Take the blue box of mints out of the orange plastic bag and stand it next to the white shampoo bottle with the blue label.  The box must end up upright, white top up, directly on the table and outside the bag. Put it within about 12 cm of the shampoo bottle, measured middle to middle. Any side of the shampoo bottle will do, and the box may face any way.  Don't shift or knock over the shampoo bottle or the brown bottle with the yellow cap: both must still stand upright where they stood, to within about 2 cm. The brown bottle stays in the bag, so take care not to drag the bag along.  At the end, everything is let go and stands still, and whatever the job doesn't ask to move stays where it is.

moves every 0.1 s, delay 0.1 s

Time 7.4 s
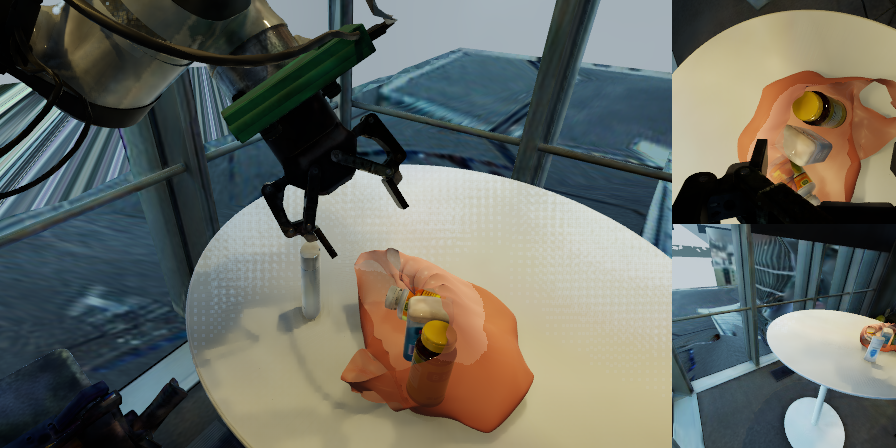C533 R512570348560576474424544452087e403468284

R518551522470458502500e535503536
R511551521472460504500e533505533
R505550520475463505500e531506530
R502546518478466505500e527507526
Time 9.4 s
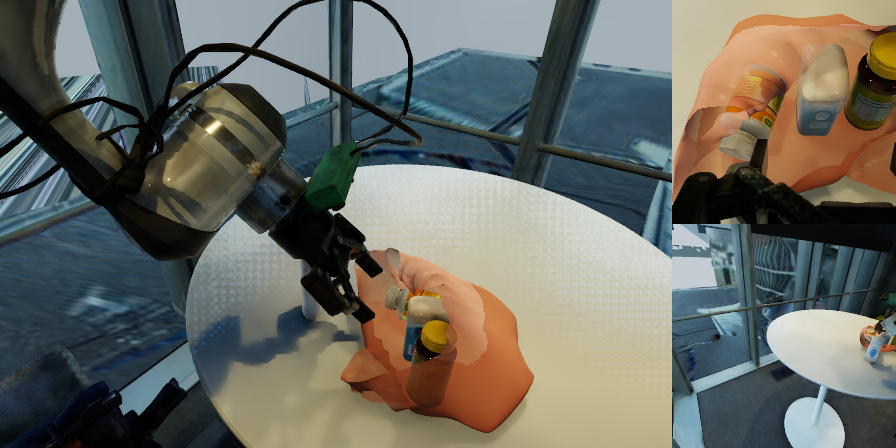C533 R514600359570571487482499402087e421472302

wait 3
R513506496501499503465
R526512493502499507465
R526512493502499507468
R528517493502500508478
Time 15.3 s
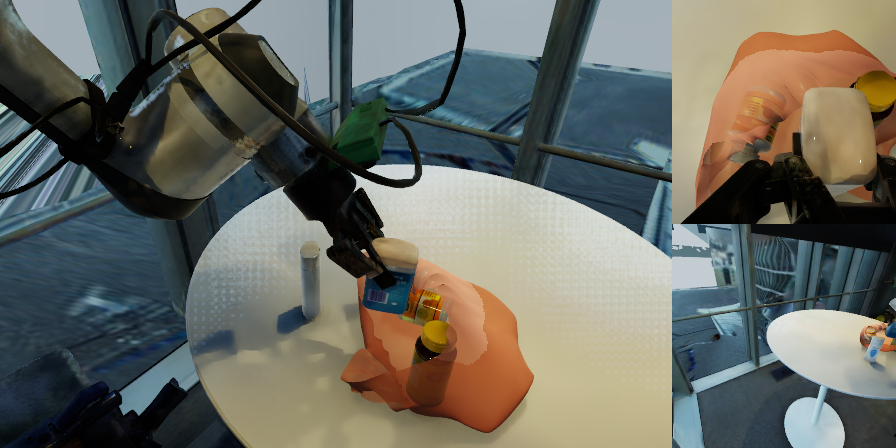C533 R517587358561579489483500401039e414469294

R450484500
R447486498
R445491496500499500490
R445496495
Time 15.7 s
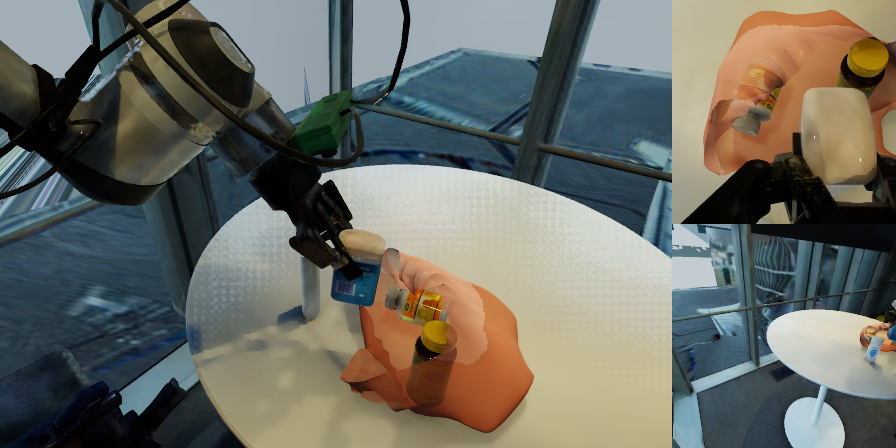C533 R503585359560579489484499401039e407468289

R447499495
R449504496
R450509497
R453511498502501500490
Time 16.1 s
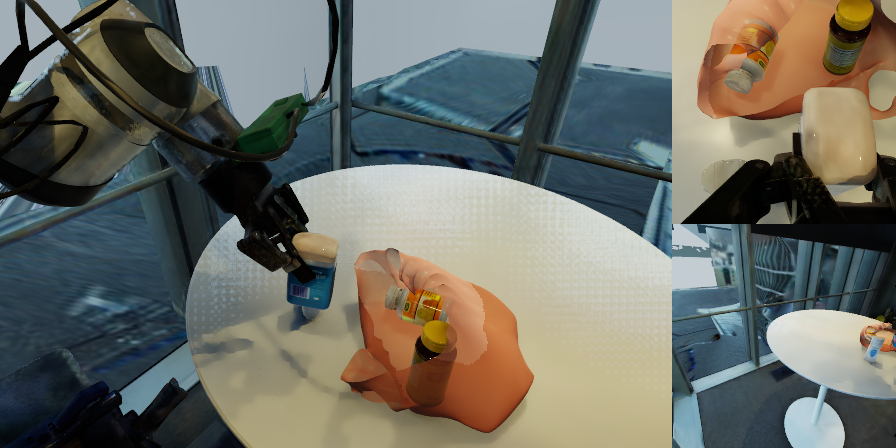C533 R491587359560579489484498401039e401468285

R459520498
R466527499
R473531499
R482538501
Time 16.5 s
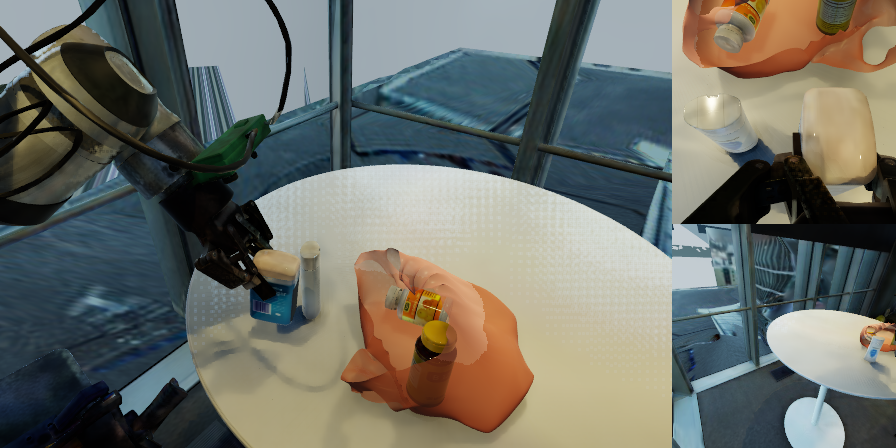C533 R478595357559580488483498401039e399468285

R489544505
R493539508
R496537509503500501490
R499534511503500501490
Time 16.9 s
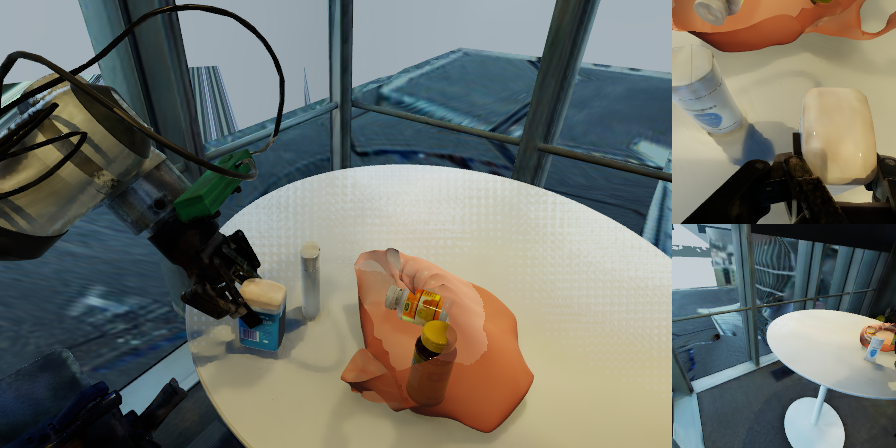C533 R475606355560579487483497402039e404468291

R502527512504499501490
R502522512504499501490
R502515511503499501490
R499515508503500503490
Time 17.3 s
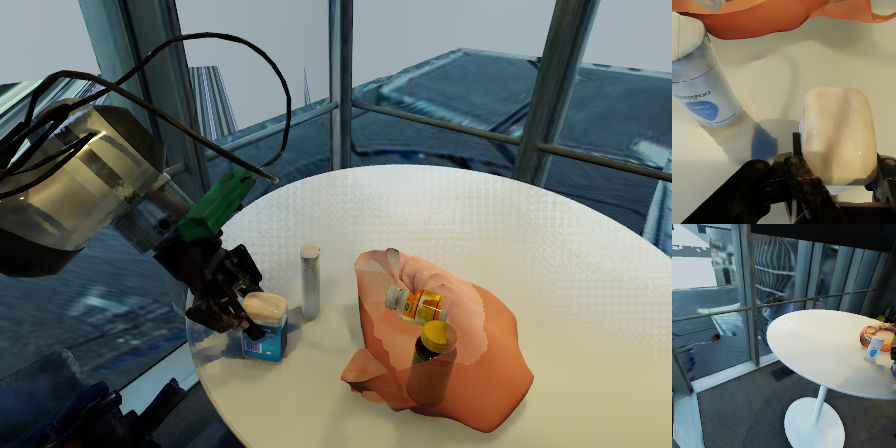C533 R476610356562578488483499401039e408469296

R497514506502500503540
R496514506502500503540
R496514506502499503540
R496514506502499503538
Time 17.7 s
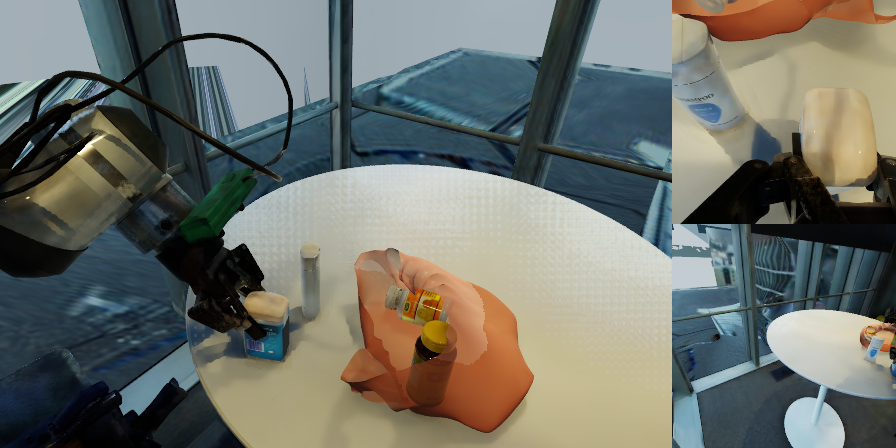C533 R475611356561578488483499402050e409469297

R499508506502499502529
R502501506502500501520
R503496505502500499511
R503494503
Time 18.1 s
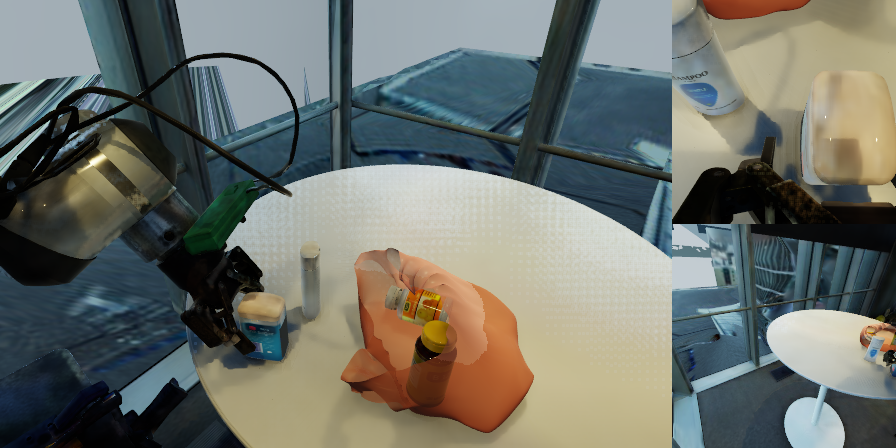C533 R475614358559580489483499401078e411469300

R501495500
R500496498
R499497498
R499497498
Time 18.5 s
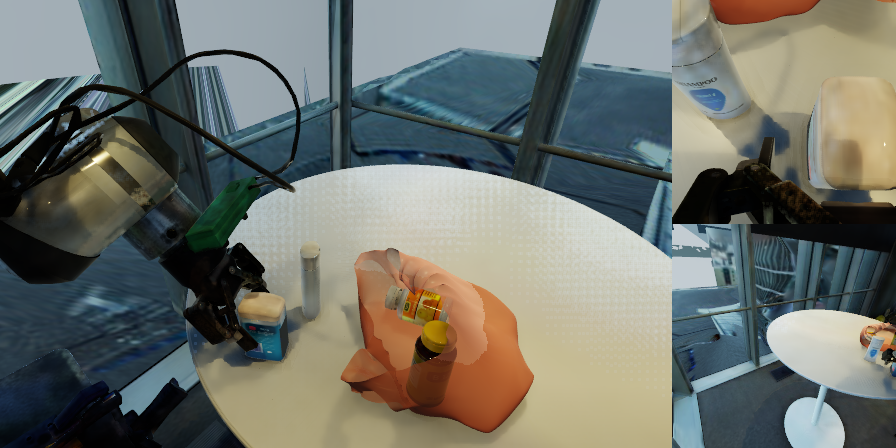C533 R475614359559580490483500401079e411469300

R499497498
R499497498
R499498498
R493486498499500500509
R487475500499500500509
R480454501499500500506
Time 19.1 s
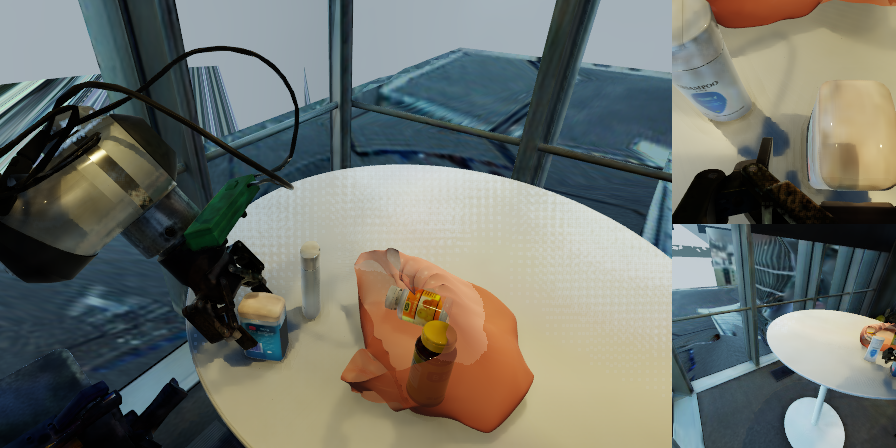C533 R475612358559580490482501402088e408469296

R476436502
R480422499
R485415496
R489438492
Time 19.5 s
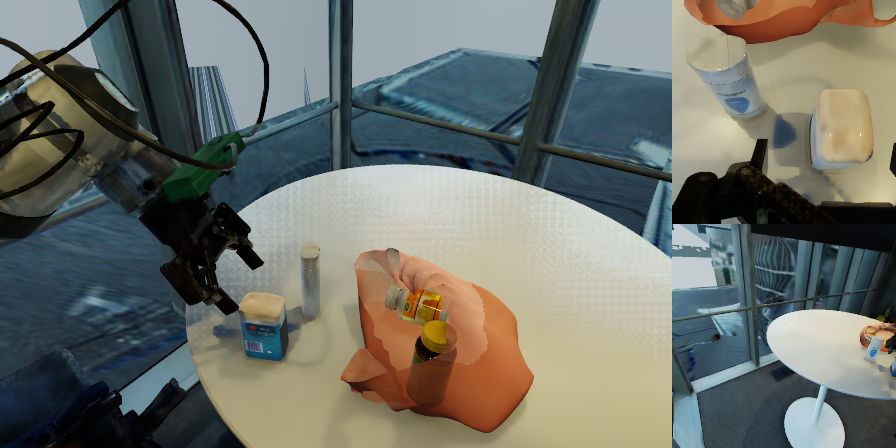C533 R471596361559580490482502402087e399468285

R492464491
R493488490497499502500
R494502491496500503500
R494506494496500504500
